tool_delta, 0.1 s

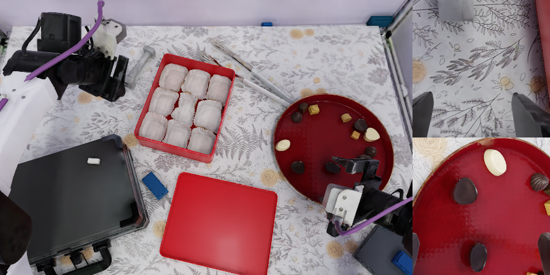R 259 621 133, -64 57 52, 20 -53 83, 88. L -220 647 370, 28 82 50, 88 -2 -47, 55. Camera 755, 1 94 34, 100 -1 0

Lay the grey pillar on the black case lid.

R500500500500500500500 L525484527500509504501
